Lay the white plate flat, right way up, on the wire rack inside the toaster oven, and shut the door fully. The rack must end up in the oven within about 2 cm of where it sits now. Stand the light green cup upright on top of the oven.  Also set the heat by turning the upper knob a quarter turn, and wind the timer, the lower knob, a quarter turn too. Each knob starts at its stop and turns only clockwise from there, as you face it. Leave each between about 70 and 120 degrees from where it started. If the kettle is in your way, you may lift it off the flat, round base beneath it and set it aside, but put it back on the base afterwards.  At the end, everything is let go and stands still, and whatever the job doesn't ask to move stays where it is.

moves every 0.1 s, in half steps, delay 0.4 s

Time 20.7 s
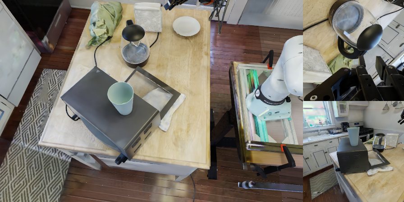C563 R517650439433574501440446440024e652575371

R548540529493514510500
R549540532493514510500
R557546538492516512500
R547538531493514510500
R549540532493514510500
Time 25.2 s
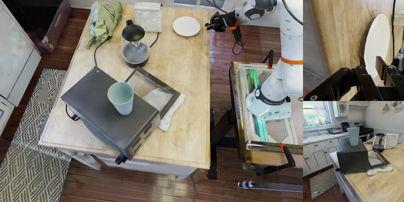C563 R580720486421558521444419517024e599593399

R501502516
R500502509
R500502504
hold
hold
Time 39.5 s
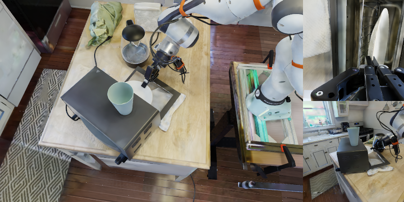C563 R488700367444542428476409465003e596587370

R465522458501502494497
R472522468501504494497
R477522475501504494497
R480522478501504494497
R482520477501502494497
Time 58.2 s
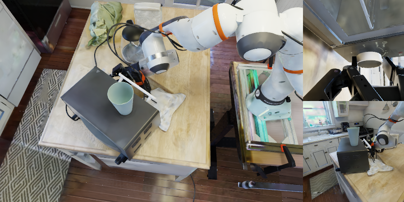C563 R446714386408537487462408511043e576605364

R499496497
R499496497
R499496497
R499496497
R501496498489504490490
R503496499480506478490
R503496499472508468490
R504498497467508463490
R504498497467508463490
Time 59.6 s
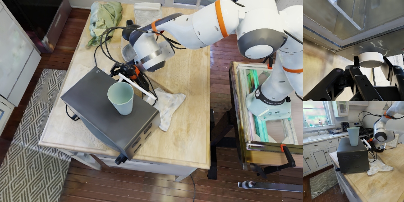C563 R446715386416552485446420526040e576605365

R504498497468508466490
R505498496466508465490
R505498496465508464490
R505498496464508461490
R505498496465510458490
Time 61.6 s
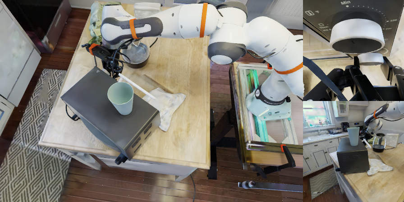C563 R448715386488586450427527563040e564628378

R505496496
R505496496
R505496496
R505496496495498497522
R505496496495498497522
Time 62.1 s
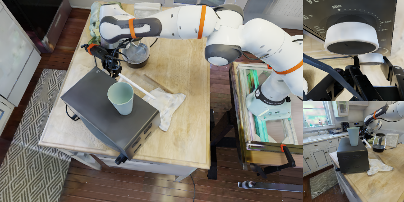C563 R448715386492585449429531563040e563632380

R505496496495498497522
R506500496496498495516
R512506499496498495507
R513510502
R509508500
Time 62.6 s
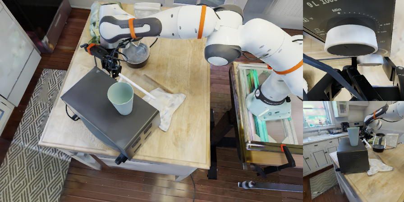C563 R447715386492585448429531563051e563632381

R505504498
hold
hold
hold
hold
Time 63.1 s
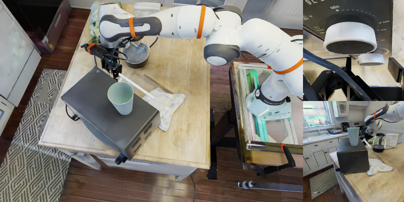C563 R448715386493584446429534562062e563634382

R506472519504500502500
R509442536504498505500
R515432537511496519500
R524430532515494532500
R532442521520494544500
R546456508523494548500
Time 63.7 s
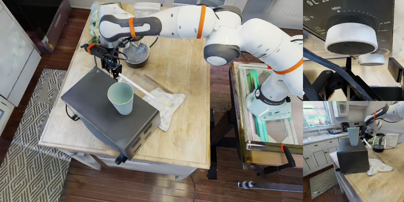C563 R448714386493584447429533562062e563633382

R558464496523494548500
R573476494519494546500
R579482500519494546500
R575478507521496547500
R571470507522496549500
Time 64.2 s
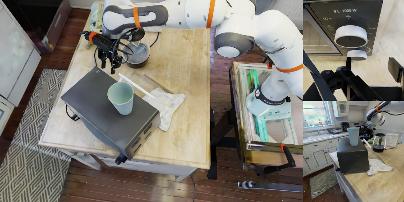C563 R444703392478586455421512561062e568619379

R568466503524496550500
R563468501525494549500
R558470501527494548500
R551474501529494544500
R546478503532494543500
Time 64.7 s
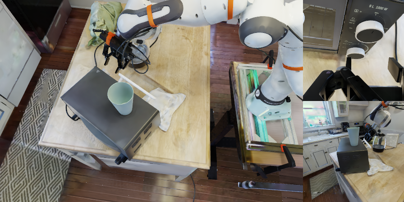C563 R449698392452580465420476555062e580600372

R541482503533492541500
R538484504535492542500
R536486505535494541500
R535488507535494541500
R535490507536494539500
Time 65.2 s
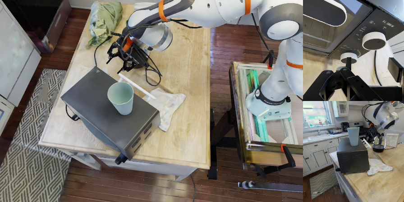C563 R452693389432567471428447546062e588593371

R534490504534494540500
R532488498533492541500
R533488501533492541500
R535494507525496526500
R537498512516500513500
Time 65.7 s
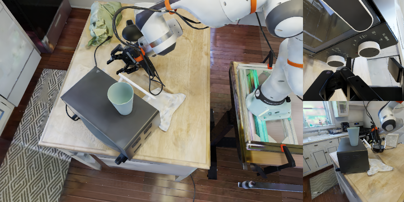C563 R452689386415547477448419526062e591591371

R535500511509502505500
R533498510506504501500
R533502510504504500500
R533504510503506499500
R529506508
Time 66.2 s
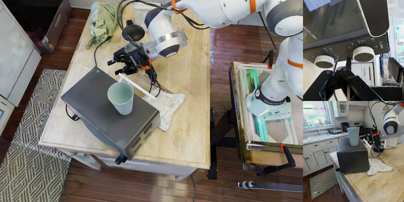C563 R452688385408532478465407512062e591590371

R521504506
R513502502
hold
hold
R496502500
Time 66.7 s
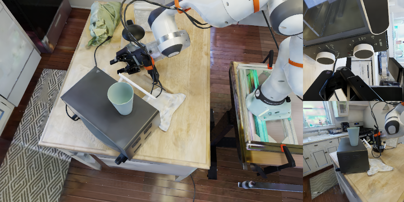C563 R455687386407532480465407511062e593589371

R495502502
R495502502
R495502502
R495502502
R495502502
R495502502
R495502502
R495502502
R495502502
R495502502
R495504502
R496504503
R497504501
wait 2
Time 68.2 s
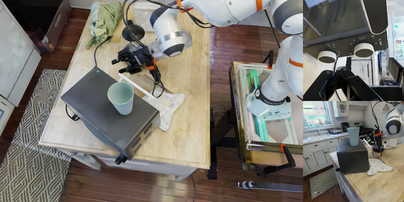C563 R456687386407532480465407511062e594588371

hold
hold
hold
R486506497
R470512493
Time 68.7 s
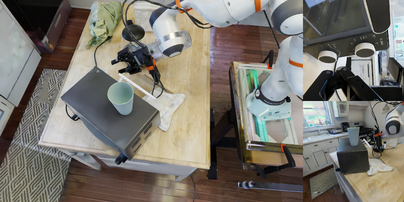C563 R456688386407532480465407510062e593589370

R458516490
R453522487
R455522486
R463520488
R469516491
R475512492
R477510493
R479510492
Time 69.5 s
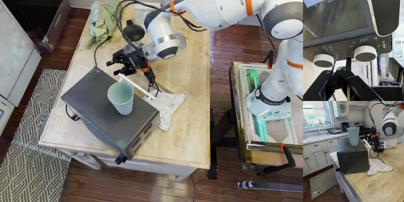C563 R449689385407531480466406510062e589592370

R481510493
R488510494498502495500
R494510495499502493500
R497508496499502493460
R500506496499502493460
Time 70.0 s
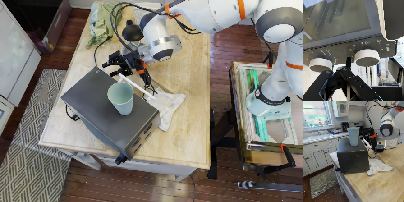C563 R445691384407530479467406510062e586595370

R500506496499502493460
R503506495499502493460
R498498495499500497460
R498498495501500498460
R498498495501500498460
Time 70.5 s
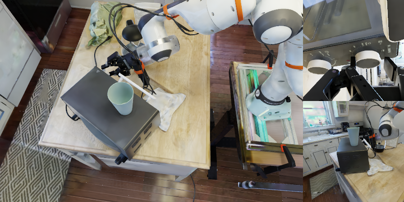C563 R444692384407531480467406510045e584596370

R498498495
R498498495
R498498495
R498498495
R500498496491502487490
R500498496482504477490
R500498496476504468490
R500498496473506464490
R500498496473506464490
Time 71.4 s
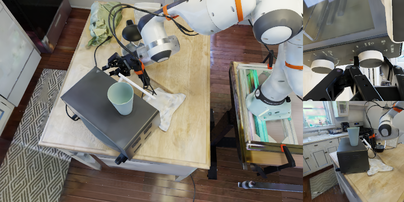C563 R444692384408532480465407511040e584596370

R500498496473506464490
R501498494473506466490
R501498494474506467490
R501498494474506467490
R501498494473506466490
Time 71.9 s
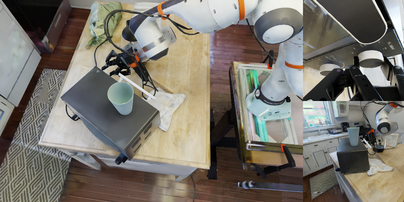C563 R444693384414546478449418525040e584596370

R501498494471506465490
R501498494469504464490
R501498494467504463490
R501498494467504463490
R501498494467504463490
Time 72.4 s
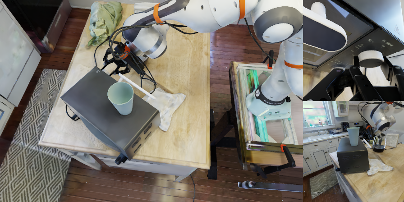C563 R444693384425560472434437541040e584596371

R501498494467504463490
R501496494465506462490
R501496494466506460490
R501496494466506460490
R501496494466506460490
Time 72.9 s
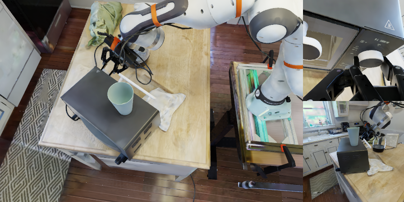C563 R445693384439570464424461553040e583597372

R501496494466506460490
R502496492465506458490
R502496492465506458490
R501496494465506458490
R501496494465506458490
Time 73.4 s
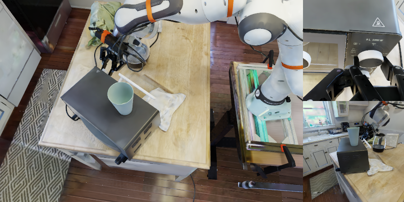C563 R445693383454575452421490561040e579602375

R501496494467506459490
R501496494476504468490
R501496494486502479490
R500496496492500489490
R500496496496498494490
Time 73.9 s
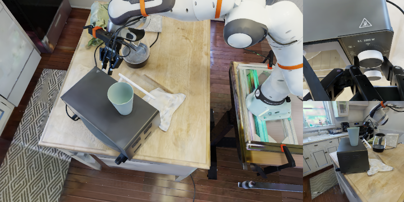C563 R446693383470572438426523563040e573612381

R500496496
R500496496
R500496496
R500496496
R500496496
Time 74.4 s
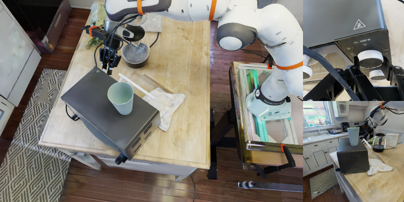C563 R446693383476571433430535562040e570618384

R500496496
R500496496499498502530
R500496496499498502530
R500496496499498502530
R502500496500500500522
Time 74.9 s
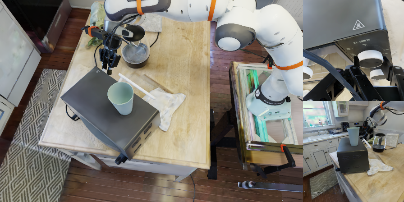C563 R446693383477571433431537562040e569619384

R506504501498500499514
R508506502498500499505
R508506502
R506504501
R505500498
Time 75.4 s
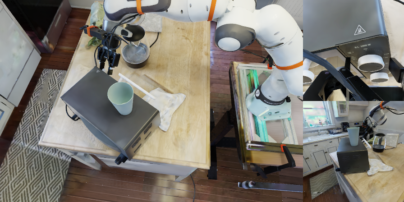C563 R445692382477570433430536562068e569619384

R506498496
R505498496
R506498496
R505498498
R511480514
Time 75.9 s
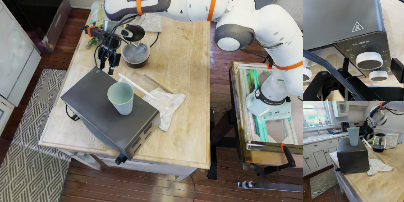C563 R445693383477570433430537562070e569619385

R513462531
R521438547
R527422557
R533406559
R536400557
R527428539505498498500
R518460523506500496500
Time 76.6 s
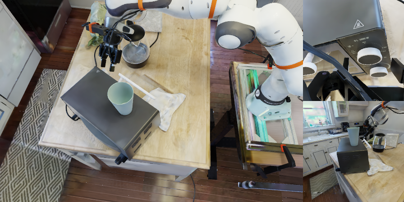C563 R447689386477569431431538561070e571618386

R507490508507500495500
R503506504507500495500
R501510503507500495500
R501510503507502495500
R499506502505502496500
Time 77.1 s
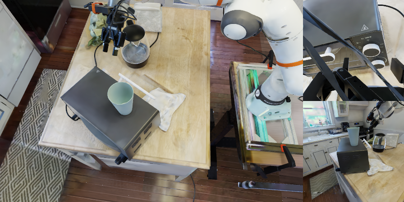C563 R452674394476568430429537560070e575612389

R498504504
R497502505
R497500505
R495500504
R495500502
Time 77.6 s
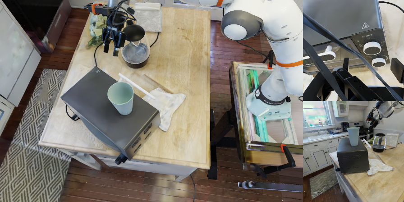C563 R452675394478569432430537561070e575612389

R496500500
R496500500
R496500500
R496500500
R497500501
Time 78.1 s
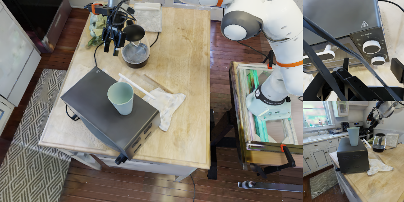C563 R453675394478570432430537561070e575612389

R497502501
R497502501
hold
hold
hold
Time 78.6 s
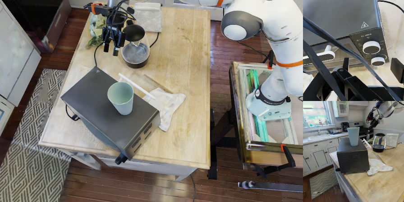C563 R452675394478570432430537561070e575612389

hold
hold
hold
hold
hold
